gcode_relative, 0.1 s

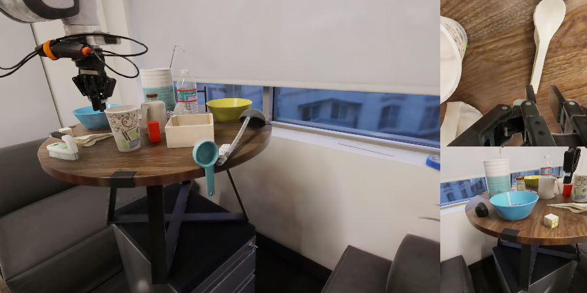R 430 96 108, 3 8 -100, -34 94 7, 20. Camera 87 -613 241, 74 56 -37, 59 -80 -4

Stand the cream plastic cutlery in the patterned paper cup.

G91 G1 X-1.7 Y2.8 Z-12.2 A-1.4 B2.7 C-0.7 S35.4
